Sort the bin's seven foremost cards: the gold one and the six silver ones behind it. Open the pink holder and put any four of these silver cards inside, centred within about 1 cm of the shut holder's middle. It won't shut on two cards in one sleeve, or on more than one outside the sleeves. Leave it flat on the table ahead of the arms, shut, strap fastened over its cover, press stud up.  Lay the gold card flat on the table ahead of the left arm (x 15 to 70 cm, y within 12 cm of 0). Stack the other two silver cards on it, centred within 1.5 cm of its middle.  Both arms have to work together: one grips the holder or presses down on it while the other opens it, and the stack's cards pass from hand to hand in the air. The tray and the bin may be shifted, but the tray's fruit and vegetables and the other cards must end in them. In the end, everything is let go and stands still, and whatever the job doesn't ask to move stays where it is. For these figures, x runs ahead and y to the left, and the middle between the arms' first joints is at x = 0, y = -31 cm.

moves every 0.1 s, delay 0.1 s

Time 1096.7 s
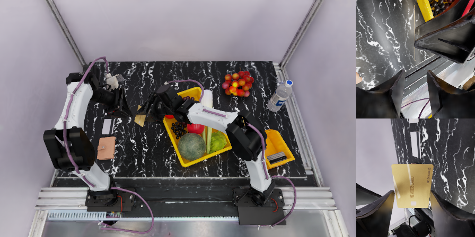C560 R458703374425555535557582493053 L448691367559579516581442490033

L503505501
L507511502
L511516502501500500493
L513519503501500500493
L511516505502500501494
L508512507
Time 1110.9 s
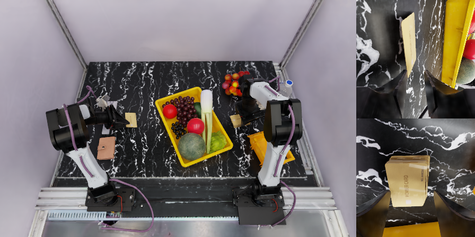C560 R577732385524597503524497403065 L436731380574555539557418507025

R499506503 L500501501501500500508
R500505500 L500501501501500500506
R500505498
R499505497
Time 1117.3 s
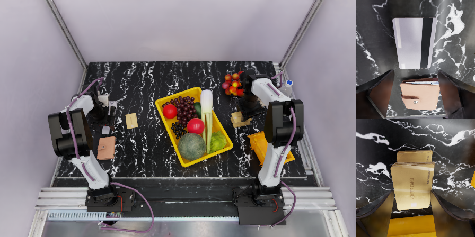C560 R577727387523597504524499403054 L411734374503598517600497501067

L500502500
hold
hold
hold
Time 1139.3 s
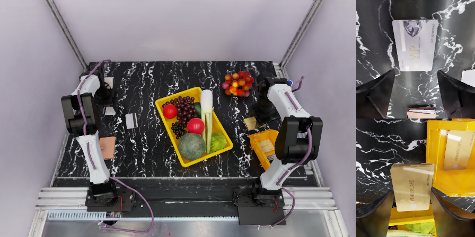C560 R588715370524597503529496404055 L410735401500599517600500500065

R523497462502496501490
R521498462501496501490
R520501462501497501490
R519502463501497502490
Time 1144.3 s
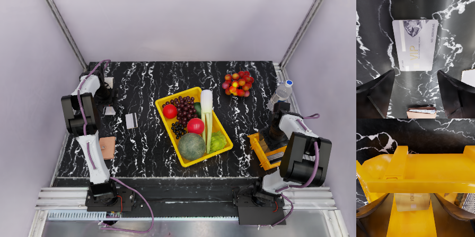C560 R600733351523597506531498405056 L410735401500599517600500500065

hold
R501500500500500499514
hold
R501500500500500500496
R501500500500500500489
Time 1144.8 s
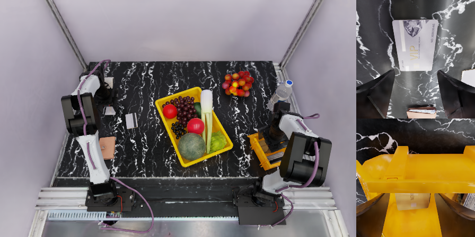C560 R600733351523597506531499405067 L410735401500599517600500500065

R501500499500500500492
hold
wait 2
R500499500500500500506
R500499500500500500506
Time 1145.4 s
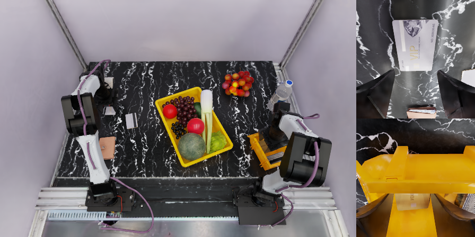C560 R600733351523597506531498405057 L410735401500599517600500500065

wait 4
R500496500
R500492500
R500486500
R500480500
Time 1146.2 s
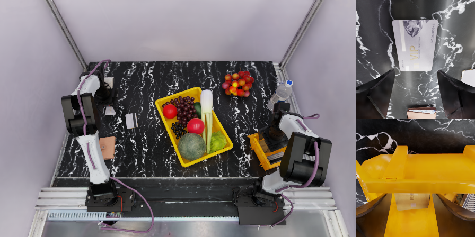C560 R600733350523597505531498405061 L410735401500599517600500500065

R501468503
R502459505
R501454504
R500455500
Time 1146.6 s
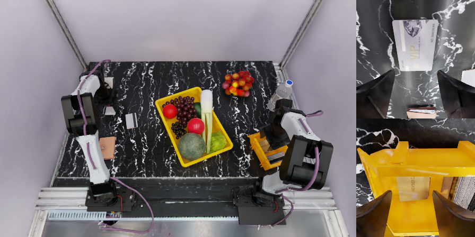C560 R600726351523597506531498405061 L410735401500599517600500500065

R499460496
R499464495
R499469495
R499472496
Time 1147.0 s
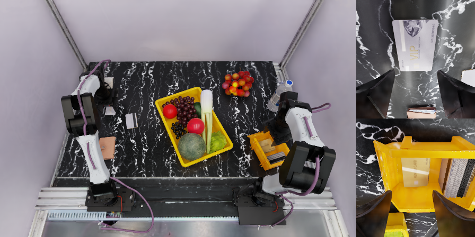C560 R600716352523597506531499405061 L410735401500599517600500500065

R499480497
R500485498
R500489499
R500490500
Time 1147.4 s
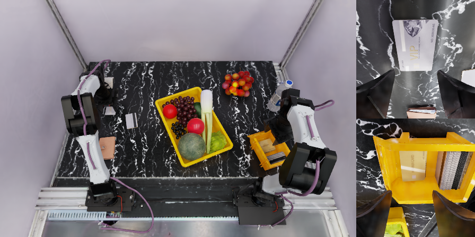C560 R600713350522597504531497405061 L410735401500599517600500500065

R501489502
R501489503
R501490503
R501494502
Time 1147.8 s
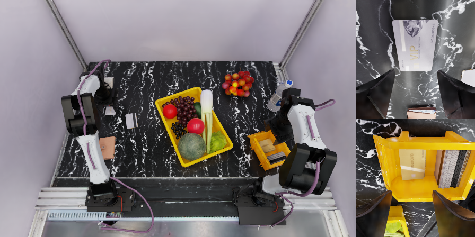C560 R600711351523597505531498405061 L410735401500599517600500500065

hold
hold
hold
hold
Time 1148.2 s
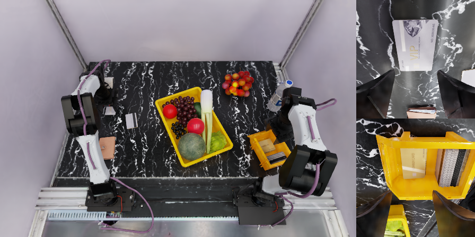C560 R600710351523597506531498405061 L410735401500599517600500500065

hold
L500504500
L500507500
L499509500
L500511500
L500513500
L500516499
L500515498
L500515496
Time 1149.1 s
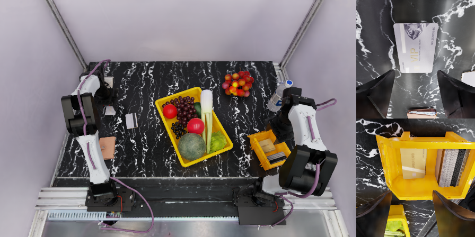C560 R600710351523597506531498405061 L410735402500598519600500500065

L500514496498499499491
L500514496498500499490
L500514496498500499492
L500514496
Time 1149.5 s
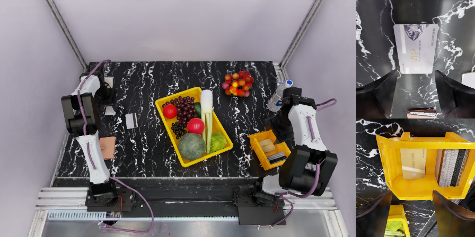C560 R600710351523597506531498405061 L410735403500598519600500500057

L500513496
L500510497
L500507498
L500504499499500500495
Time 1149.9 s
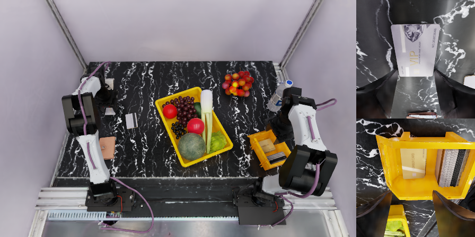C560 R600710351523597506531498405061 L410738402500598518600500500057

L500503499499500500495
L500503499
L499503499
L499503499
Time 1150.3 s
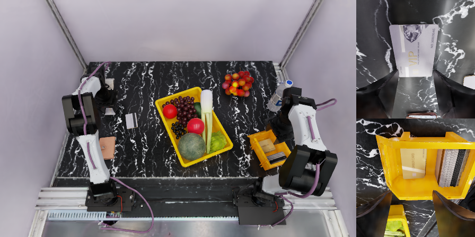C560 R600710351523597506531498405061 L410738402501598518600499500053

L499503499
L499503499499499500493
L499503499499499500493
L499502499499499500494
L499502499499500500505
L499502499
L499502499
L499502499
L499502499
L499502499
L499502499
L499502499
L499502499
L499502499
L499502499
L499502499
L499502499
L499502499
L499502499
L499502499
L499500499
L499498499
L499496499
L499494499
L499492499
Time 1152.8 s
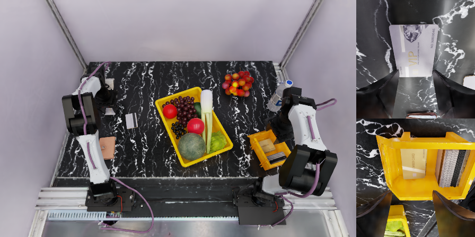C560 R600710351523597506531498405061 L410738402501598518600499500052

L499490499
L499489499
L499490499
L499490499
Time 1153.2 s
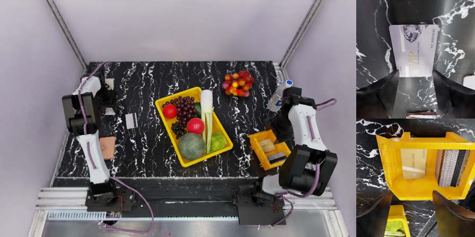C560 R600710351523597506531498405061 L410738402501599517600499500052

L499490499
L499490499
L499490499
L499490500
L499491501
L500491504
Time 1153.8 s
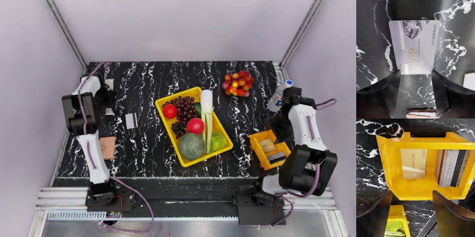C560 R600710351523597506531498405061 L410737400501599515600499500047

L500500500500500500500
L500500500
hold
hold
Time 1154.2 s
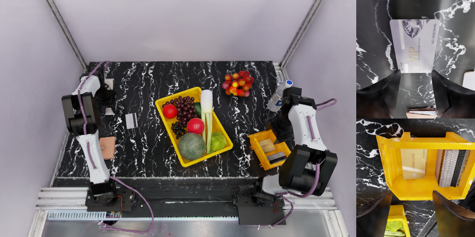C560 R600710351523597506531498405061 L410737400501599515600499500047

hold
hold
hold
L499498503502500500517
L499496505504500500517
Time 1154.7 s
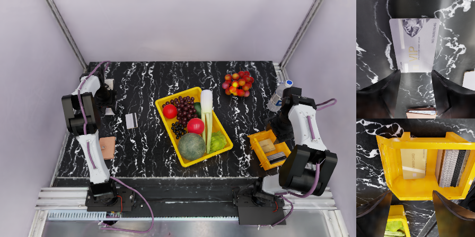C560 R600710351523597506531498405061 L410737400501599514600499500049

L499496505504500500513
L499497505503500500500
L500497504503500500500
L500497504
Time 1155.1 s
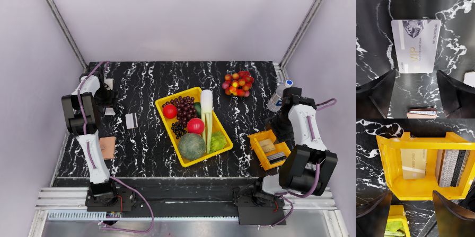C560 R600710351523597506531498405061 L410737401501599515600499500063

L500499504
L500502504
L500504503
L500507502
L501509500
L501511498
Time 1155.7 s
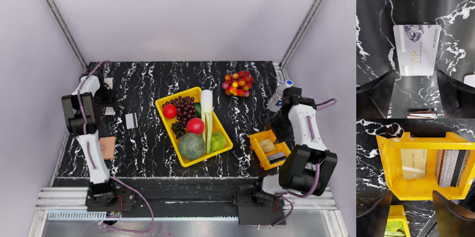C560 R600710351523597506531498405061 L409737402501598518600499500063

L501510497
L502509496
L501508496
L502508496
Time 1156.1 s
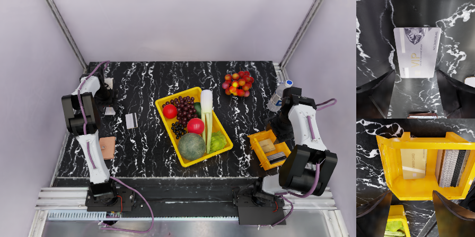C560 R600710351523597506531498405061 L409737403501598519600499500063

L502508495
L502507496
L501506496
L501506496
L502506496
L502506497
L501506497
L501506496
L502506497
L501506496
L501506496
L502506496
L502506496
L502506496
L501506496
L501506496
L501506496
L501506496
L501506496499500499492
L501506497499500499493
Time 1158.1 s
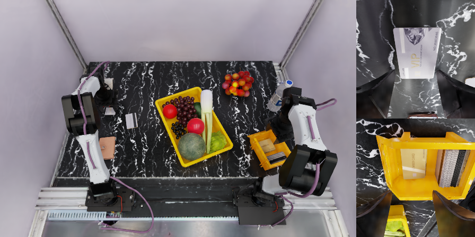C560 R600710351523597506531498405061 L409738403501598519600499500063

L501506496499500499494
L501506496
L502506496
L502506496
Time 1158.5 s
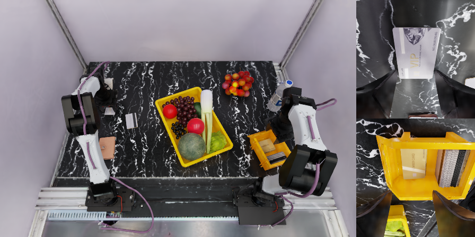C560 R600710351523597506531498405061 L409738403501598519600499500058

L501506496498500499494
L501506496498500499494
L501506496498500499495
L501506496
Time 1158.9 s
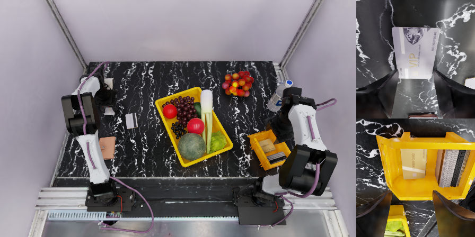C560 R600710351523597506531498405061 L409738403501598519600499500054

L501506496
L501506496
L501506496498500500495
L502506496498500499505
L501506496
L501506496
